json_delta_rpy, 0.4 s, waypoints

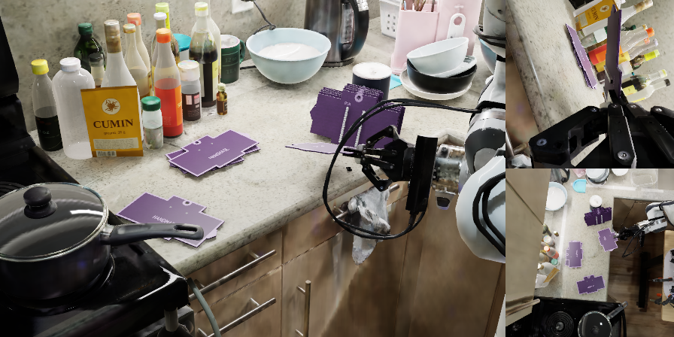R 529 -215 82, 91 40 -10, 25 -35 90, 3. Camera -243 638 764, 66 -52 -54, -62 -78 0

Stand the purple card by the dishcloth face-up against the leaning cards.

{"arm": {"position": {"x": 11.2, "y": -5.5, "z": 56.5}, "rotation": {"roll": 19.5, "pitch": 24.2, "yaw": 7.6}, "grip": 0.00}}
